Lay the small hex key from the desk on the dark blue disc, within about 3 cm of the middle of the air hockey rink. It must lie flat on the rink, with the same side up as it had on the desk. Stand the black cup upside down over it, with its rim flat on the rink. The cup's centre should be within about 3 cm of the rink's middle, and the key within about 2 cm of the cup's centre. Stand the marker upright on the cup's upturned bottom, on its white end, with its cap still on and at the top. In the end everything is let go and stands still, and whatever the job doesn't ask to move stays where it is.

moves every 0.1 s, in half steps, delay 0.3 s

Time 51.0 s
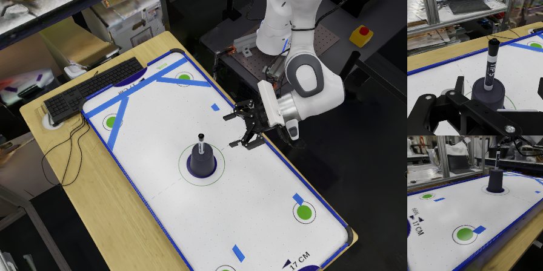C563 R514723365411543484482500598088e564621470

hold
hold
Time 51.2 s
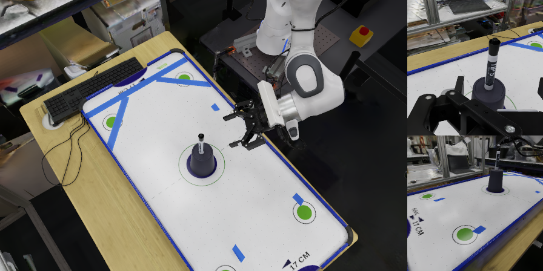C563 R514723365411543484482500598088e564621470

done
